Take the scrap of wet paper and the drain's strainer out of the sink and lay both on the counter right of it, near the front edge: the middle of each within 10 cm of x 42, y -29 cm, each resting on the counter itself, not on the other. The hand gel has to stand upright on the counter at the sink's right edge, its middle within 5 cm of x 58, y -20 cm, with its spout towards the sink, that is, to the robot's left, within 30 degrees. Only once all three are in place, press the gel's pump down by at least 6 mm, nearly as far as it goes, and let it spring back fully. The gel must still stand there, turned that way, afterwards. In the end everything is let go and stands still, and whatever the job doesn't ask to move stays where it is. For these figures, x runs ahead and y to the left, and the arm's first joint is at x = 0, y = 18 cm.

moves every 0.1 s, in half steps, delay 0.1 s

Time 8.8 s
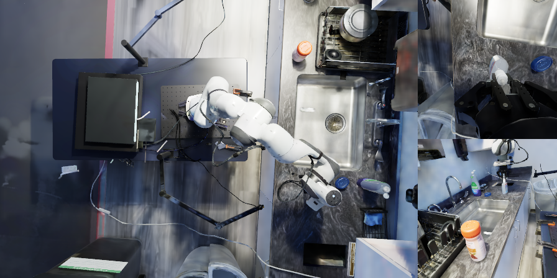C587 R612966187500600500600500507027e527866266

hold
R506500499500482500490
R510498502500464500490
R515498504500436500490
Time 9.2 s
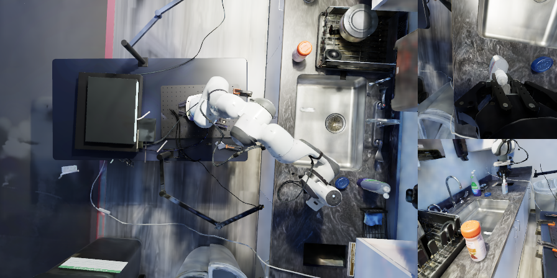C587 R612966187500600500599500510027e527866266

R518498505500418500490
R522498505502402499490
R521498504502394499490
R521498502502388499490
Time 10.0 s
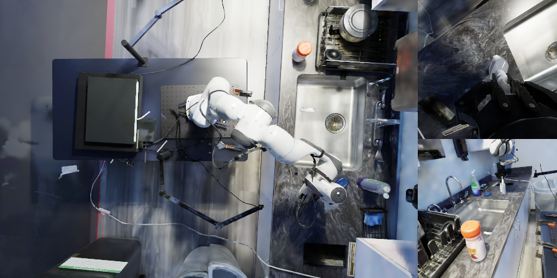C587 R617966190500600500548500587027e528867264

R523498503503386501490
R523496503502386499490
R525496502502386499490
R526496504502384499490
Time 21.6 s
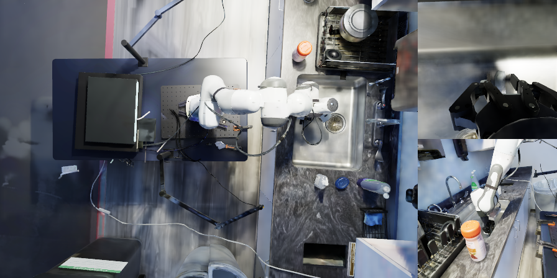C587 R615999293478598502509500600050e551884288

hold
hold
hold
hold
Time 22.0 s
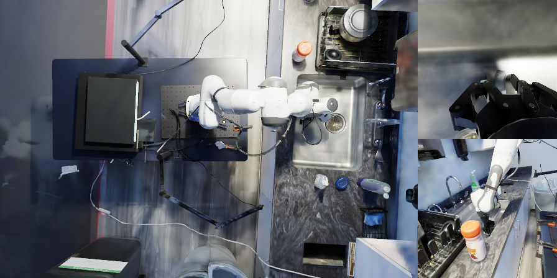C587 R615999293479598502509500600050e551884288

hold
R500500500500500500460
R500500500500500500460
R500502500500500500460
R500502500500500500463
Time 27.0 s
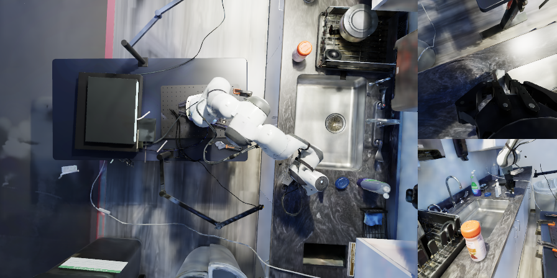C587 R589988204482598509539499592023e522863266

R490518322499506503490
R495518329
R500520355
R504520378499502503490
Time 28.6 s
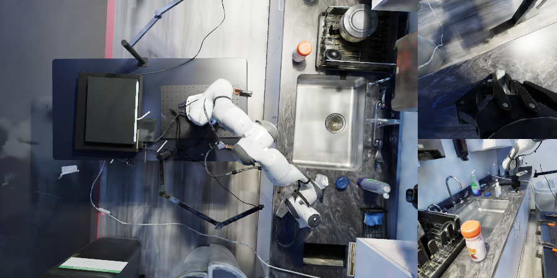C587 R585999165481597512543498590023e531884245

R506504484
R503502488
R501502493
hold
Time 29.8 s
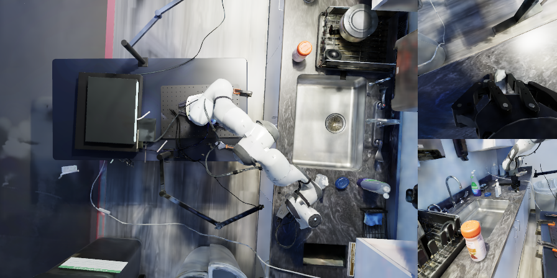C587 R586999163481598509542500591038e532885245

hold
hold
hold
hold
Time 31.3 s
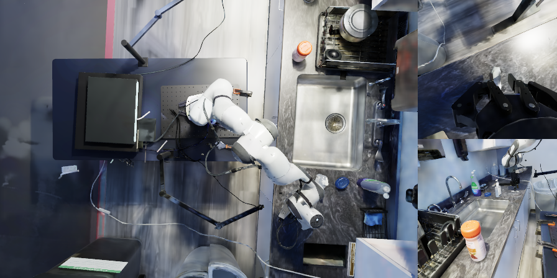C587 R587992165483598509544500590038e530880248

R507476670495498489500
R507494686492498488500
R509500691492498486500
R511500690491498484500
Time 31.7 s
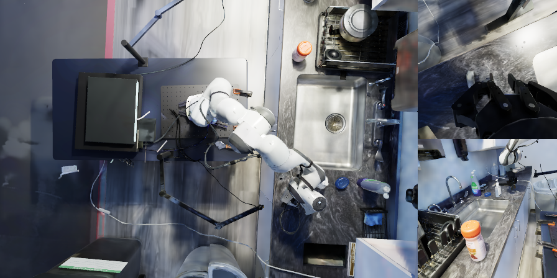C587 R592987187487599507544499590038e526868260

R523500683491498484485
R534500673490498483485
R551504661490498483488
R565508653490498483500
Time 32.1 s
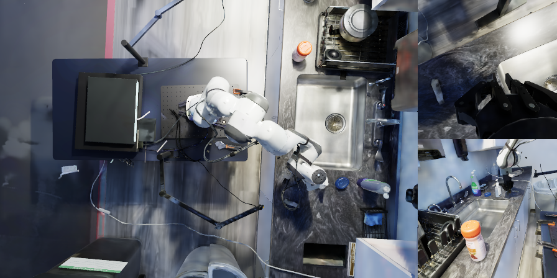C587 R598988214494600504544499590025e520860271

R581512641491498484500
R595516633489498485500
R606520623489498485500
R614524617489498485500
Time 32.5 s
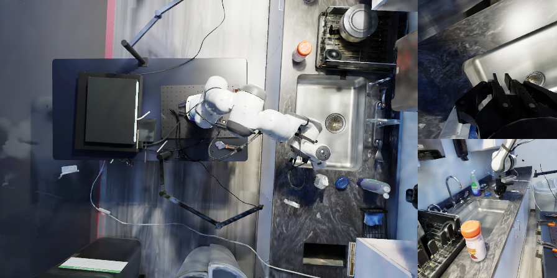C587 R611990237502600501544498590023e521858278

R618534611489498485500
R625542606487496486500
R631558597488496488500
R637574590491496489500
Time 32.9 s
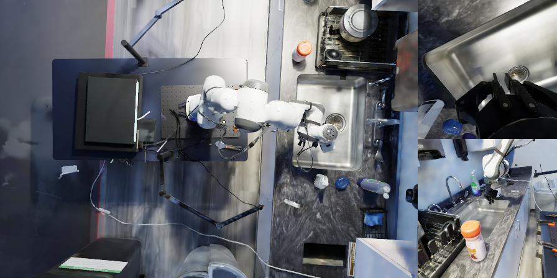C587 R626993256510600498544498590023e527861283

R638600576491496491500
R636620564492496493500
R627638544493496494500
R619648530494498496500
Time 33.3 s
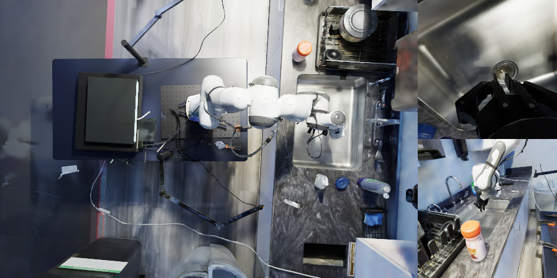C587 R644999271514599495544498590023e542873287

R605638514494498496500
R593624506494496496500
R577594500494496496500
R564570500494496496500
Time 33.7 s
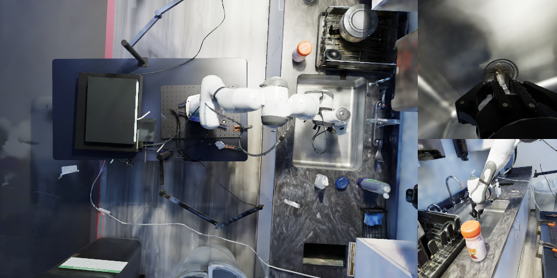C587 R653999274513599495545499589023e553887288

R548542498496496495500
R534522498496496495500
R525512497497496497500
R519506498497496497500
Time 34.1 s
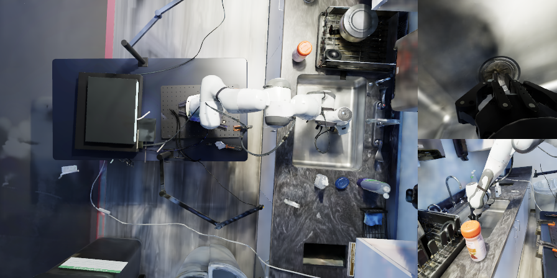C587 R658999274514599494545499590023e557895288

R514506498
R512508497
R510510498
R508508499
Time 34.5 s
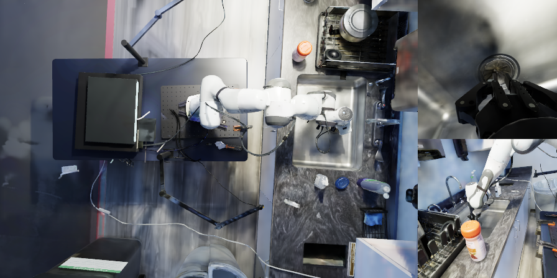C587 R660999274515599493543499590023e557896288

R506506499
hold
hold
hold
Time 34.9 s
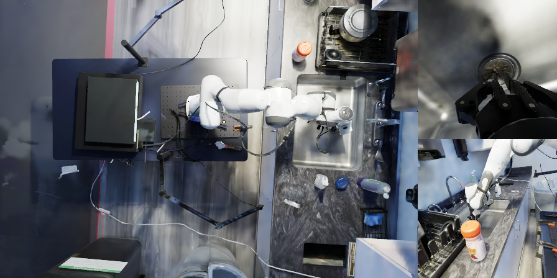C587 R660999274515599493543500590023e558897288

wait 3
R496498500
R496498502
R496498502
R496498502
R496498502
R504520498
R511540495
R515554495
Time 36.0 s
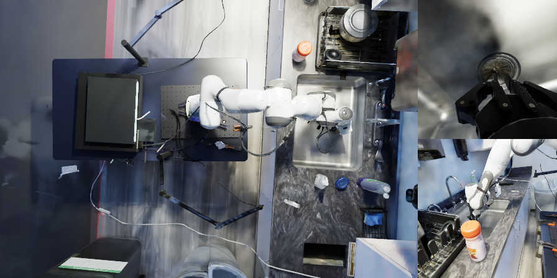C587 R661999274515599493543499590023e558898288

R521562493
R524560494
R524554496
R523542496
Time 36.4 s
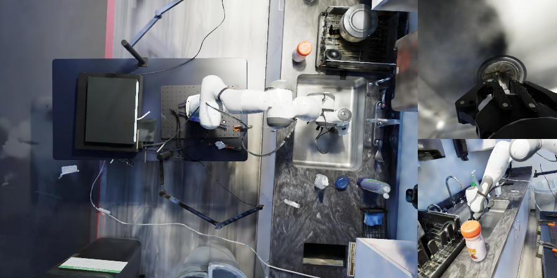C587 R661999273515599493543500590023e560903288

R521532497
R519524498
R516522497
R514518498
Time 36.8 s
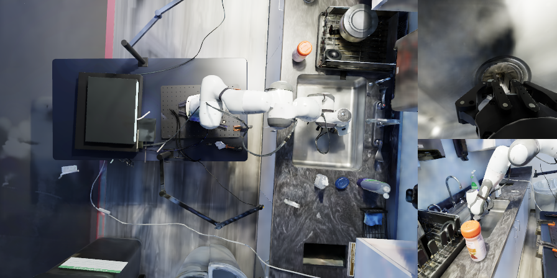C587 R662999272515599493543500590023e561907287

R513514499
R511510500500500500477
R511508500500500500477
R509508500500500500480
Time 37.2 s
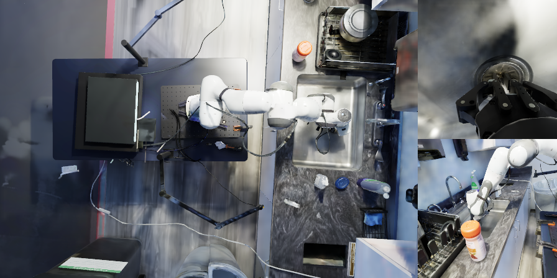C587 R663999272515599493543500590016e562908287

R506508499500500500489
R503508497498500501492
R500508496498500501492
R500492496498500501492
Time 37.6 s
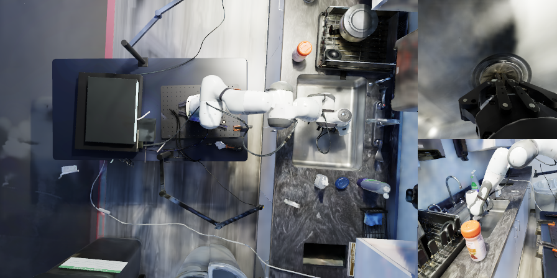C587 R664999273516599493543499590009e562909287

R500474496
R498452496
R498430496
R498420496
R497414497
R485434500
R477456502
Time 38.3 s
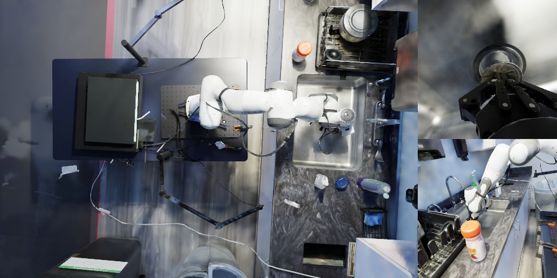C587 R668999272518598493543499590009e561905287

R471474504501498506492
R469482505501498506492
R471484504
R473482503
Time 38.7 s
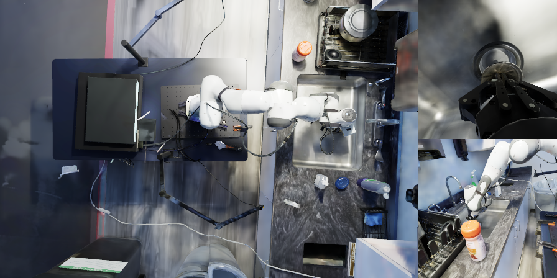C587 R667999272517598493544499590009e560904287

R476482504
R479484503
R485492505
R491498504
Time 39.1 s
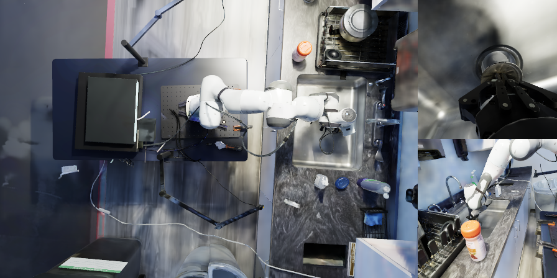C587 R665999272516599493543499590009e559901287

R497504503
R501506502
R505506502
R506504499
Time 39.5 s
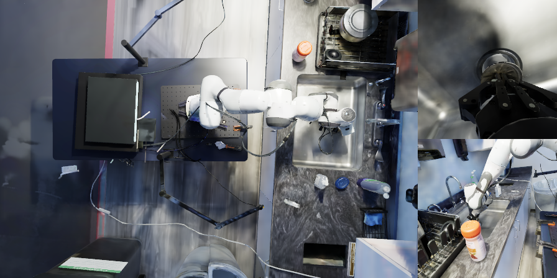C587 R663999272515599493543500590009e559899287

R508504499
R508504499
R508504499
R508504499
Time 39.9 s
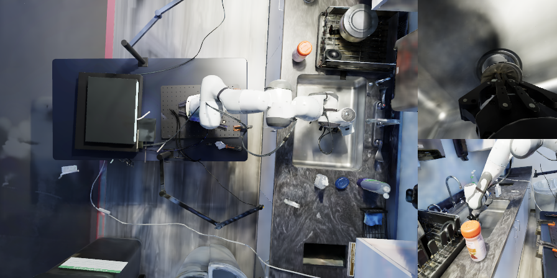C587 R663999272515599494543500590009e559899287

R508504499
R495484489
R482464480499502498492
R459428463499504498492
R437396452
R410366442502506499492
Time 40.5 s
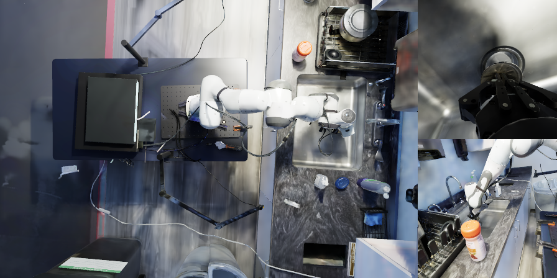C587 R662999269515599492544501590009e557896287

R391346437503506501492
R375340436503506501492
R364340436503506503492
R350354436503506503492
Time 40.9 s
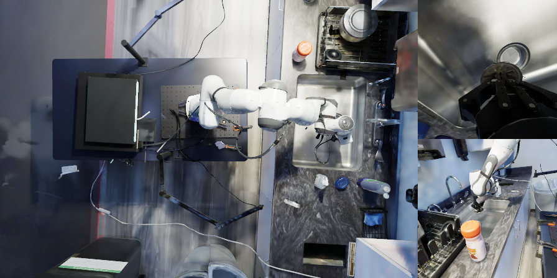C587 R653999257517598491547501588009e547880284

R342368433504506505492
R332398424503506503492
R326422416503506503492
R321450410503506503492
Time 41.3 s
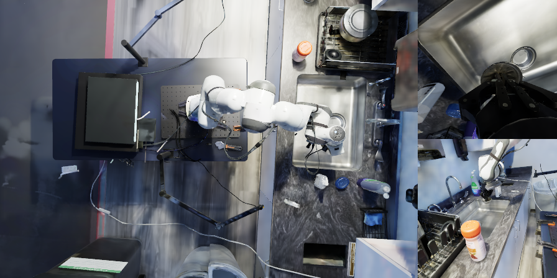C587 R633988242515598490551500586009e529863281

R322470407503506503492
R331482403
R342488398501504497492
R363494386500504496492
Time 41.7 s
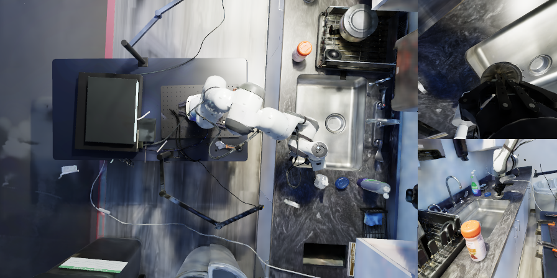C587 R612986227513599491554500584009e518856278

R380498374498504496492
R415504365498504496492
R444508361498504496492
R475516375
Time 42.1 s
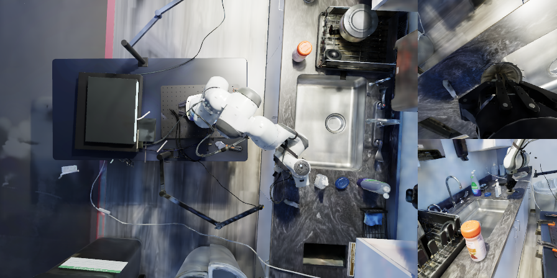C587 R594986206513599491557500582009e512855274

R496524388497502499492
R506540416
R510550439
R512558464
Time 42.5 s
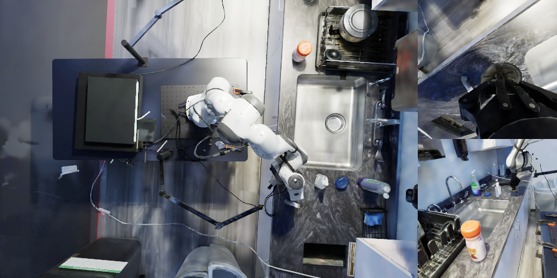C587 R590989190514599490558500581009e516859268

R512558479
R512548488
R512540492
R509524491
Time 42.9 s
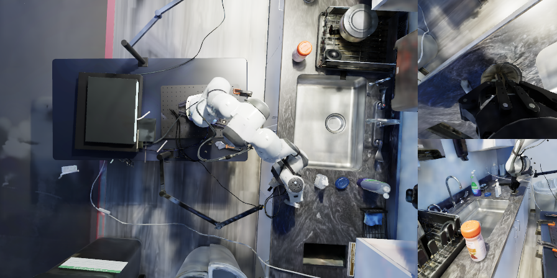C587 R590996188513599491558500581009e520862265

R509512491
R507504492
R506504495
R505504496
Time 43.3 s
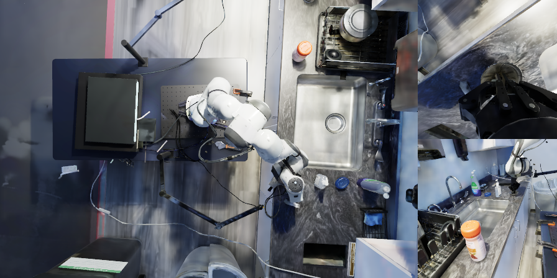C587 R591997188513599490558500581009e522863264

R505504496
R505504496
R503504497
R502504499
